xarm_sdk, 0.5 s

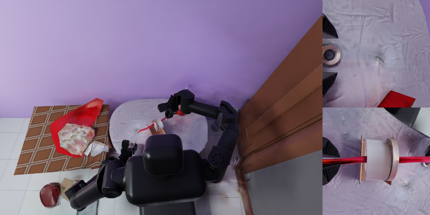R 449 -74 220, -12 25 -96, 92 40 -1, 10. L 321 230 30, 69 -18 -70, -26 -97 0, 56. Camera -100 12 1440, 46 -3 -89, -10 -99 -2
right.set_servo_cartesian([449.2, -73.9, 220.3, -179.6, -16.1, 113.4])
right.set_gripper_position(89)
left.set_servo_cartesian([320.5, 229.9, 29.7, -180.0, -45.3, -15.1])
left.set_gripper_position(501)

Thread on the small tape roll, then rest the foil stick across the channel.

right.set_servo_cartesian([449.2, -73.9, 220.4, -179.6, -16.2, 113.3])
right.set_gripper_position(0)
left.set_servo_cartesian([330.0, 227.5, 19.8, -180.0, -45.3, -15.1])
left.set_gripper_position(506)
